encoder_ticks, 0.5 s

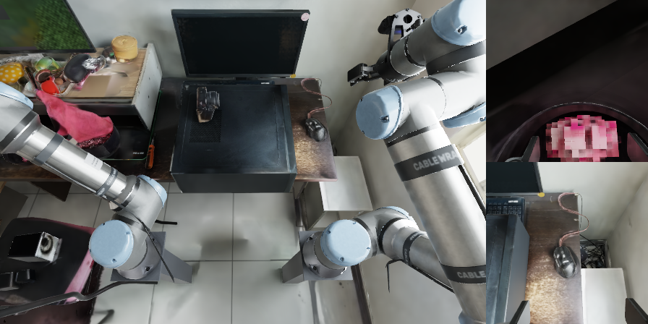R joints -72 -54 -111 -77 81 16, 379 -382 431, 49 -1 -87, -1 -100 1, 88. L joints -20 -128 -89 -57 60 102, 475 847 37, 46 -23 -86, -51 -86 -4, 84. Camera -143 -40 926, 49 0 -87, -1 -100 0
1227,1436,783,1172,2971,2225,88,1822,596,1031,1404,2728,3210,84

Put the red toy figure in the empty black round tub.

1227,1436,783,1172,2971,2225,88,1839,681,1063,1283,2735,3210,84
